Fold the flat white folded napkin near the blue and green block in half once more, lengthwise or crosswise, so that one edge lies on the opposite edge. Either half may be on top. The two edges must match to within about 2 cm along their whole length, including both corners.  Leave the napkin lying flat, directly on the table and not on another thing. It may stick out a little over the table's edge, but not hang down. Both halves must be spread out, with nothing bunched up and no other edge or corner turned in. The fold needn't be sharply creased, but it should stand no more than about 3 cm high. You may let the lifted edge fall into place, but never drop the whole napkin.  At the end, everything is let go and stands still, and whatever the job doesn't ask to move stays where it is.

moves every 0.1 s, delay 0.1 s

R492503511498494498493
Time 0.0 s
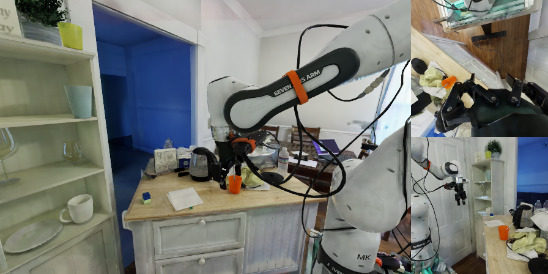C512 R522571387517598512433521429088e612474323

R484506522497488496493
R475509534496484495489
R469511543496484494494
R466513547495485494500
R472510538496489495500
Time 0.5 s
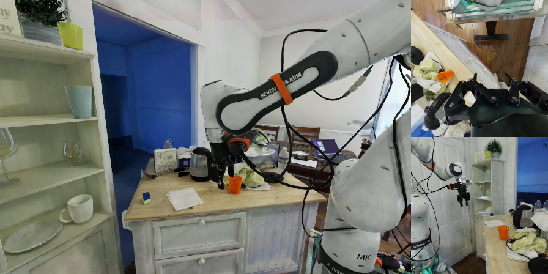C512 R517573393519597512444521420075e605471329

R471511539497489495493
R470510541497488496493
R467510544497487496500
R474508537498490497500
R473510539498490496494
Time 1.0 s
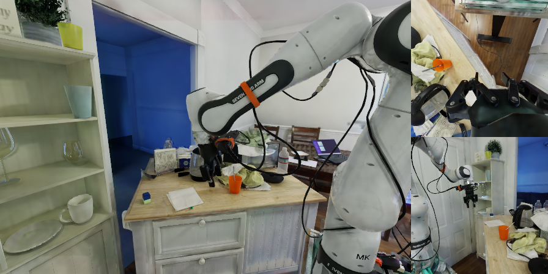C512 R509578405523597510457519412067e590469342

R471511541498488496494
R468512545497486495500
R474509538498489497500
R473511539498490496493
R473512541498489496493
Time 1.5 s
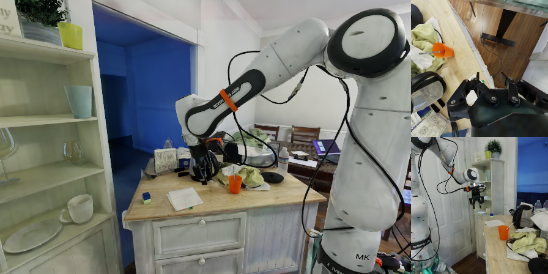C512 R500582416526596510470518406061e578471353

R470513544497487495495
R476510536498490496500
R476512538497489495494
R475513539497488495494
R473514543497487494500
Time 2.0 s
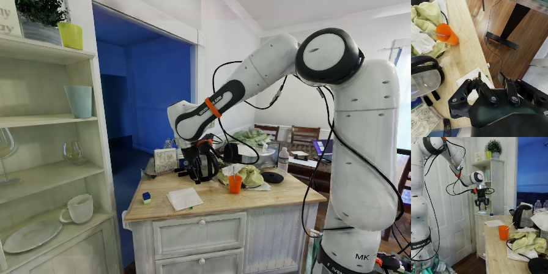C512 R492588427528595511484516403051e568475363

R479511535498490495500
R478513536497490494493
R477514537497489494493
R474516541497487493495
R480512535498490495500
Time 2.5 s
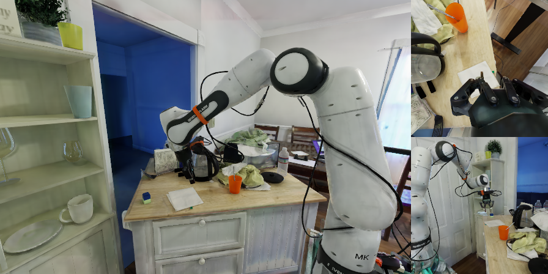C512 R484594438531595511498512401041e558482372

R479515536498490495494
R478517537497489494494
R476519540497487494500
R480515534498490495500
R480519534498490495500
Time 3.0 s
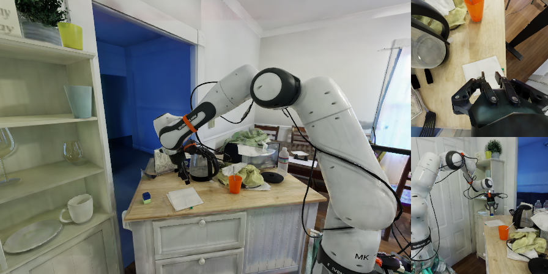C512 R477601449533593513513509401035e549492381

R479522535497489494500
R478523536497488494500
R481520531498490495500
R483520527498491495500
R486517523499492496500
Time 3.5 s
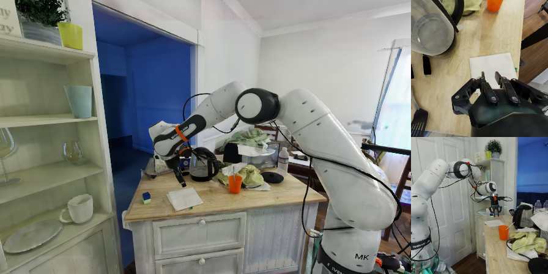C512 R471610458536592513526504403035e541505388

R487514520499492496500
R489511518500493496500
R491508515500494497500
R492506514500495497500
R493504513500496497500
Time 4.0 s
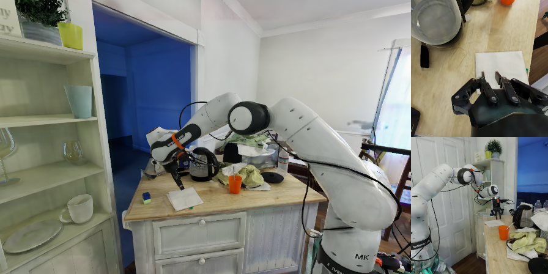C512 R468617462537592514533501406035e537513391

R494503512500496497500
R494503512501496497500
R495503512501496497500
R496501510501497497500
R498499509501498498500
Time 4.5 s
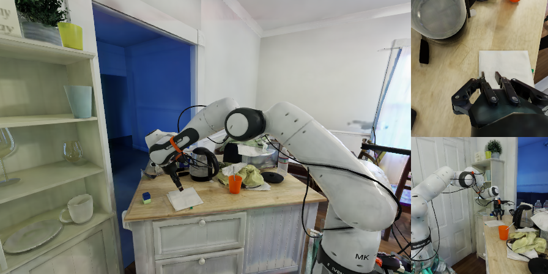C512 R466620464538592514537500407035e535518392

R499497508
R499495507
R500495507
R500495507
R500496506
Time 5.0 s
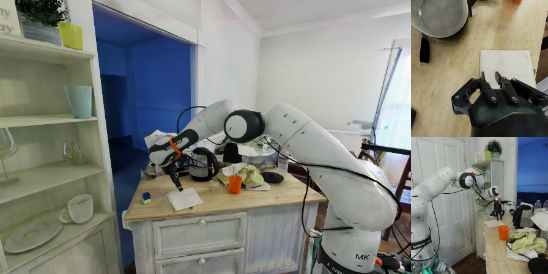C512 R466620465538591515538499407035e535520392

R500498504
hold
hold
hold
hold
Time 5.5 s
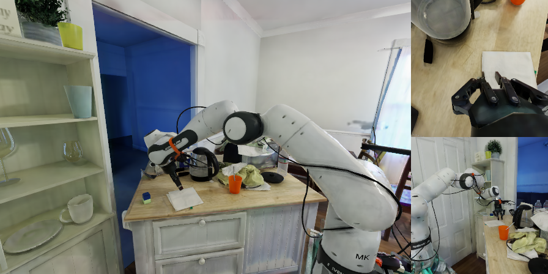C512 R466620467539591516538500408035e534521392

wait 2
R500500502
R501501505
R501502506
R500503507
R500504508
R500504508
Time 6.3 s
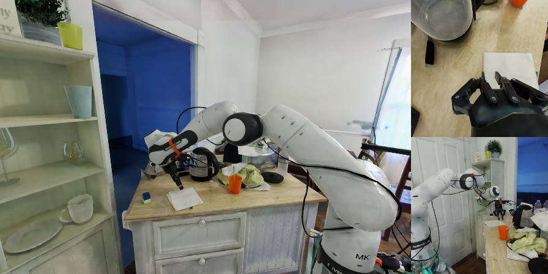C512 R466620468539590516538500408035e534522393

R500504508
R500504509
R500504508
R500506506
R500509504
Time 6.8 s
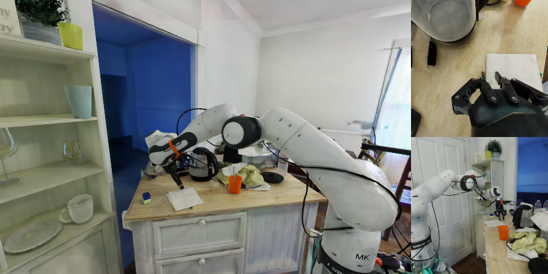C512 R466621471540590517539500408035e533524394

R499509502
R499510502
R499510502
R499509502
R498509502
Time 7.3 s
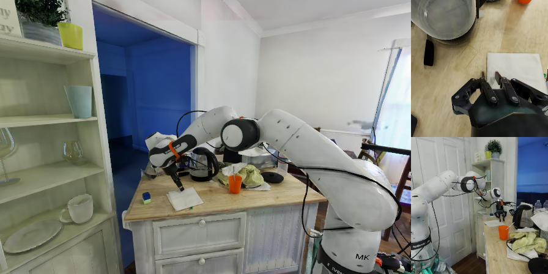C512 R467624471540590516538499408035e533527394

R498510502
R498509503
R497510503
R497513503
R498514503
R500500500500500500500
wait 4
R500501500500500500465
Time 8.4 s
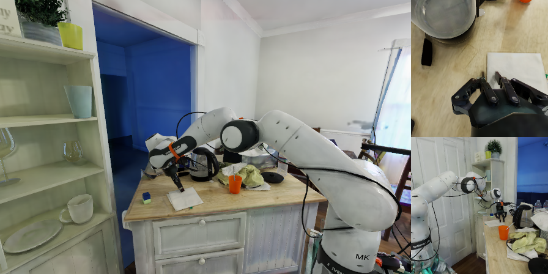C512 R467625471541590516538499408036e533528394

R500501500500500500465
R500501500500500500468
R499501500500500500477
R500502499499500500487
R500502499500500500492
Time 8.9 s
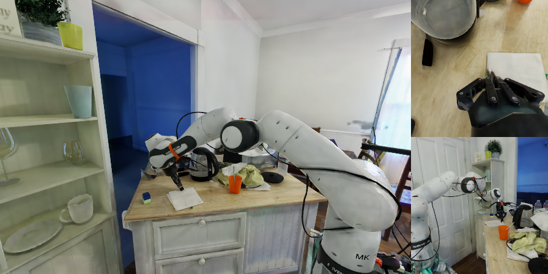C512 R467624472541590516539499408008e533527394

R500501499500500500492
R500501499500500500492
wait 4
R498489502506501504492
R497477504512501508492
R496464509519501511492
R499451509523501511492
